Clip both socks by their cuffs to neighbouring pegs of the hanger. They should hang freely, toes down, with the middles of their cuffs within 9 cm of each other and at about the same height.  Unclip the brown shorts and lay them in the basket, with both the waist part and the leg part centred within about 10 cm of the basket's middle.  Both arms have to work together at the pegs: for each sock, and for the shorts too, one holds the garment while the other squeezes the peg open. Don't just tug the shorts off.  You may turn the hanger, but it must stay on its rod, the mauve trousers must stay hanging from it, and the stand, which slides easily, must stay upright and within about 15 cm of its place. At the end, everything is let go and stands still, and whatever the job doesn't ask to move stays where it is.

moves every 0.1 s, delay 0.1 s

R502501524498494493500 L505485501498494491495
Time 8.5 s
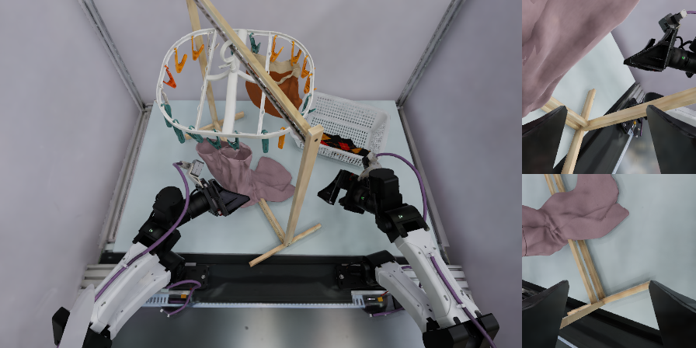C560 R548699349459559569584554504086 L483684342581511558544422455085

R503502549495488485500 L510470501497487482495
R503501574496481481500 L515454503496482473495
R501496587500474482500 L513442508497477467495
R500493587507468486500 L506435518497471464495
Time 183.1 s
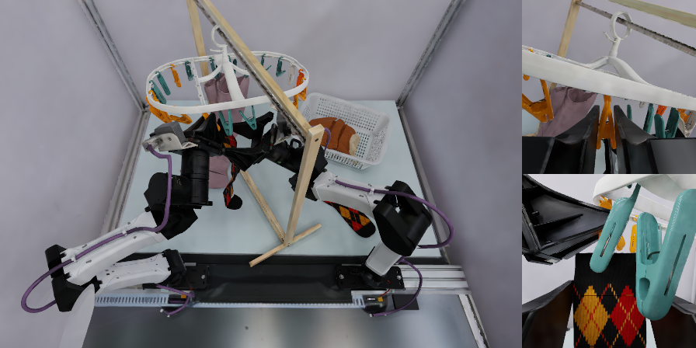C560 R473636358418445517518504598074 L466622363499464593591461485016

R498496501
R499498501
hold
hold
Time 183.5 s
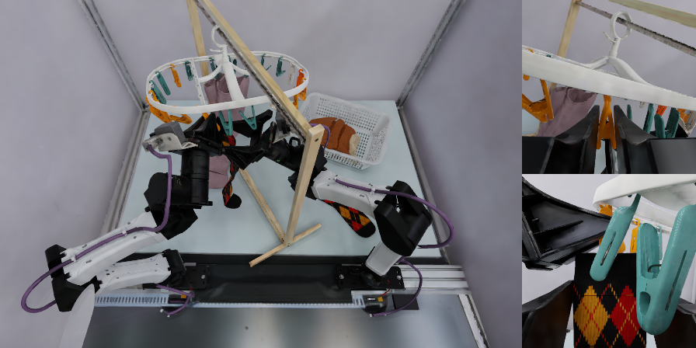C560 R473635358418445517518504598073 L466622363499464593591461485016

hold
hold
hold
L499501500500500500514
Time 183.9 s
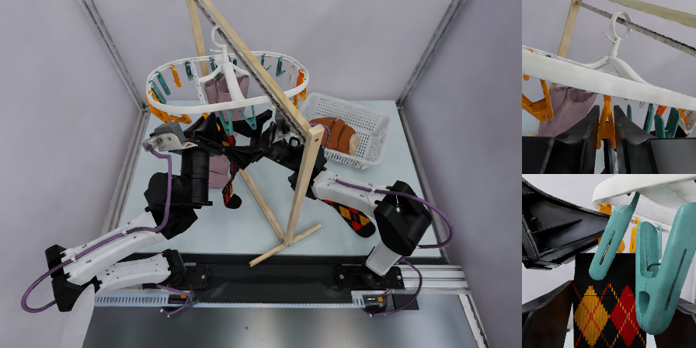C560 R473635358418446517518504598073 L466622363499464593591461485016

L498501500500500500513
L497502500500500500524
L498503501500501501513
L499504501500501501516
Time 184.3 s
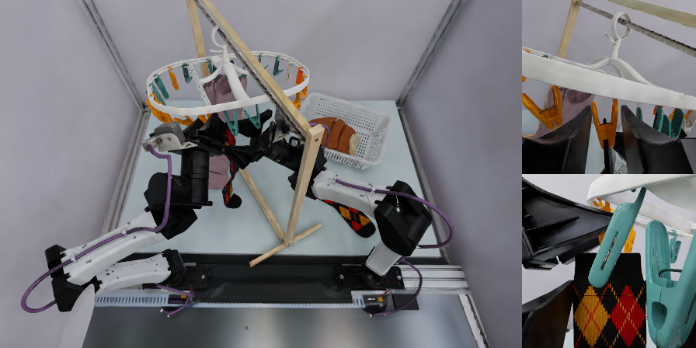C560 R473635358418446518519504598073 L466622363499464593591460485035

L500505502499501502508
L501506501499500502506
L501507502
L501509496
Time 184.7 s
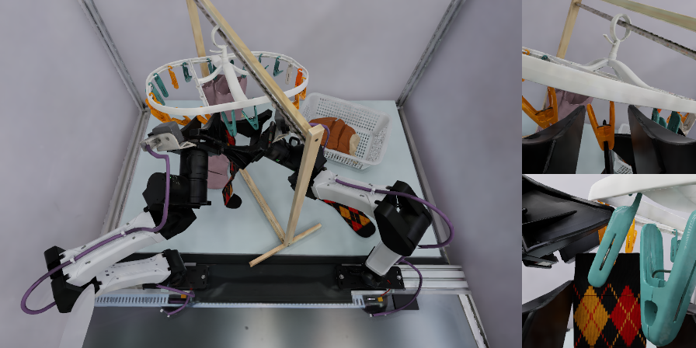C560 R473635359418446518519504598074 L466621363500463593590460484046

L501510490
L501512485
L498508481
L494506481
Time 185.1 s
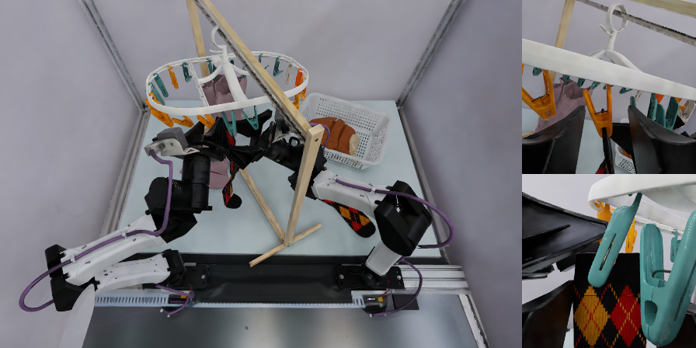C560 R473635359418446518519504598073 L467624360503464593591462482046

L492505484499496499500
L490505487499496499500
L490504492499495499500
L493506493498496500500
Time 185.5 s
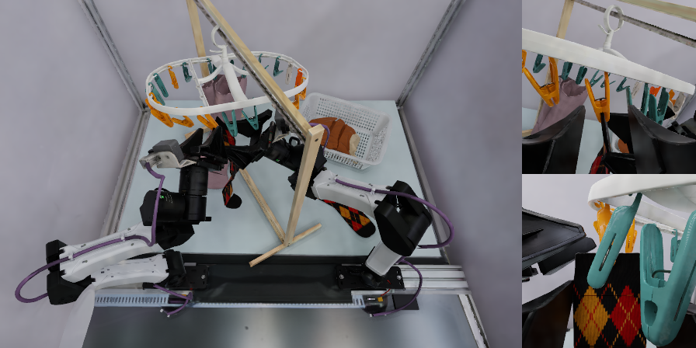C560 R473635359418446518519504598073 L467625355503462592590461481046

L494506493498496500500
L496508491498497500500
L496509491498497500500
L496507493498497501500
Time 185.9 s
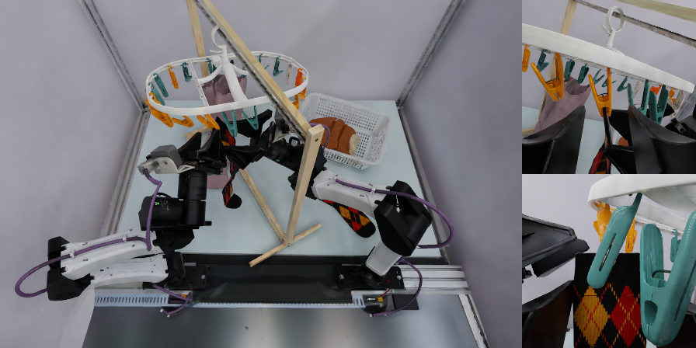C560 R473635359418446518519504598073 L466625353502461592590461481046

L496505497498497501500
L497505499498497501500
L498506500497497501500
L499507500497498502500
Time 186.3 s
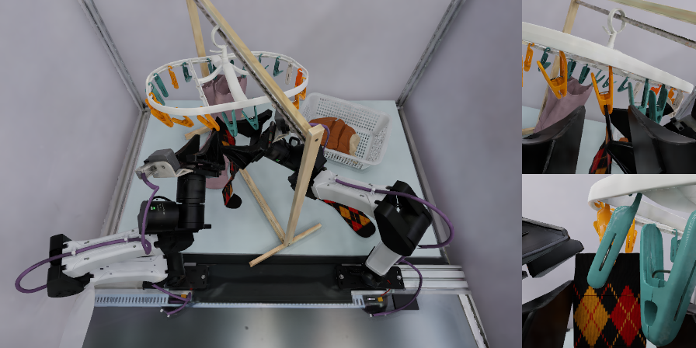C560 R473635359418446518519504598073 L465625351501461592590460482046

L501507500497498502500
L502507500498499502500
L502505500
L501504501
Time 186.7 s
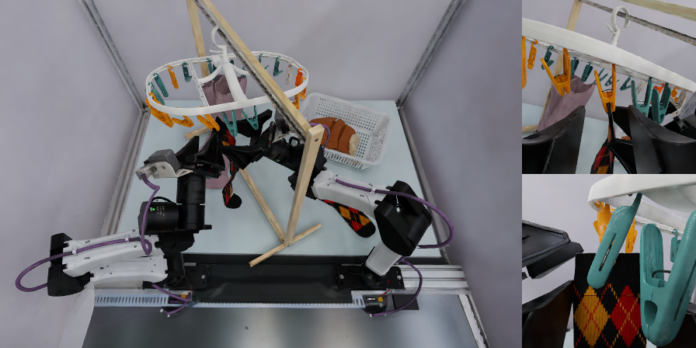C560 R473635358418446518519504598074 L465626351500463593590460484046

hold
hold
hold
R500500500500500500514
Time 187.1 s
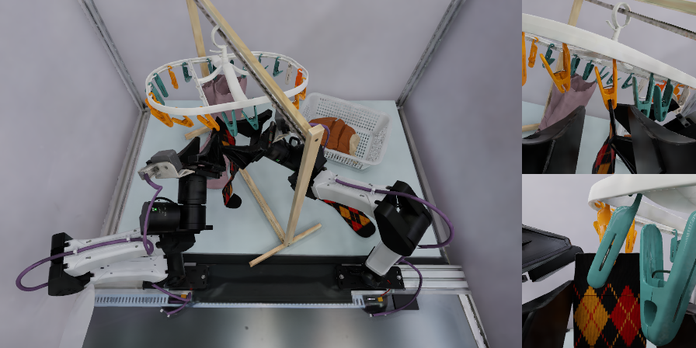C560 R473635358418446518519504598073 L465627352500463593591461485046

R500500500500500500513
R500500500500500500512
hold
R499503501
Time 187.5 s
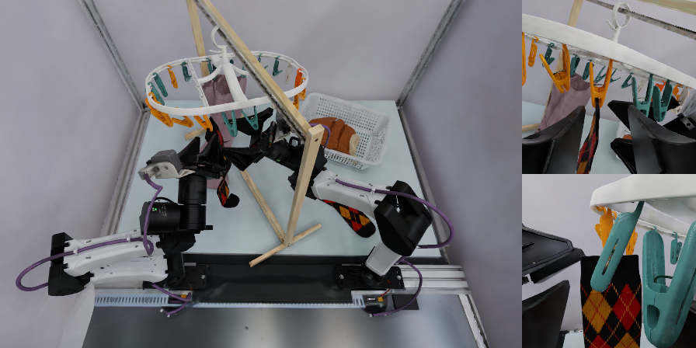C560 R473634358419445517519503598085 L465627352500463593591461485046

R499503501
R499503501
R521517497
R542532494499500498500
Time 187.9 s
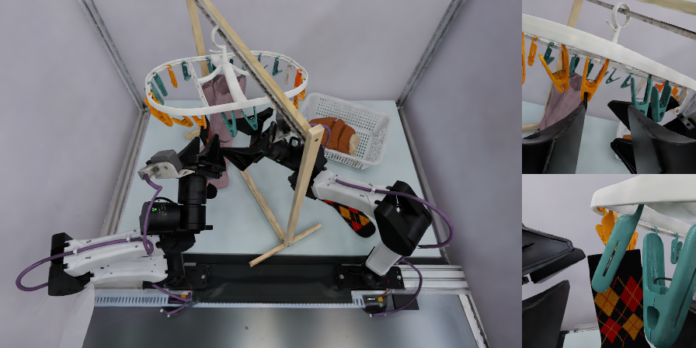C560 R473634358419445517519503598085 L465627351500463593591460485046

R553554502498504487500
R556559513498508479500
R551561519498510474500
R545573520496510469500
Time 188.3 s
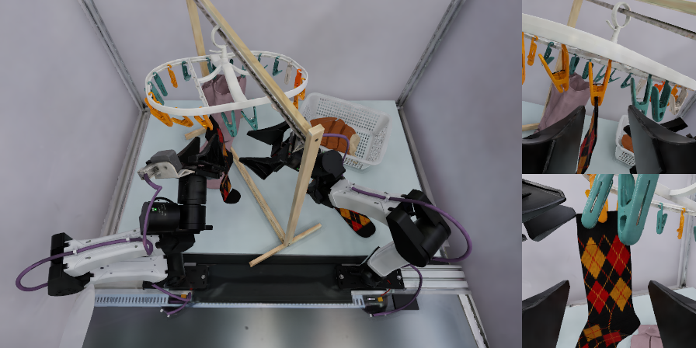C560 R488647360414454523525502597085 L465627351500463593591460485046

R542589522491510466500
R542599524488509464500
R545601522485509465500
R548600518484509467500
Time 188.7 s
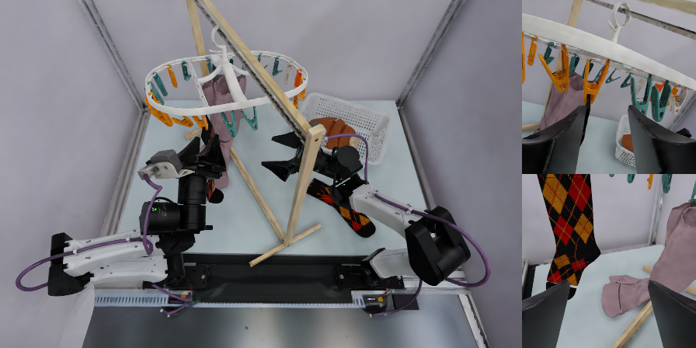C560 R502664367409479535537496593085 L465627351500463593591461485046

R551598513483508469500
R553596510483507470500
R555593507482506471500
R556593504481506472500
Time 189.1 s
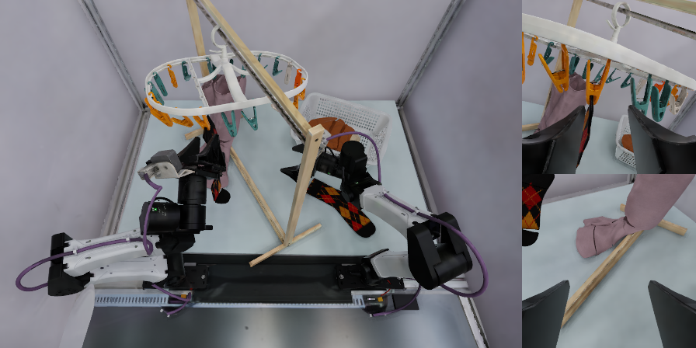C560 R517687375412509547547495588085 L465627351500463593591460485046

R557594501480505472500
R558596498478504472500
R557590496479503473500
R557581496481502475500
